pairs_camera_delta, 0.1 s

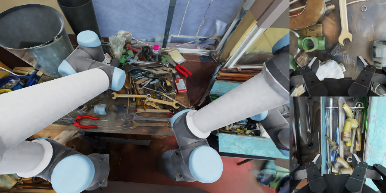R 607 156 763, -3 48 88, -7 87 -48, 60. L -218 -77 707, -3 47 88, -17 86 -47, 73. Camera 706, 3 -48 -88

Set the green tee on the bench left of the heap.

R: position x=+0 y=+0 z=+0 rotation rx=+0.0 ry=+0.1 rz=+0.0 grip=-1 | L: position x=+36 y=-50 z=+45 rotation rx=+0.0 ry=+0.2 rz=+0.3 grip=-1
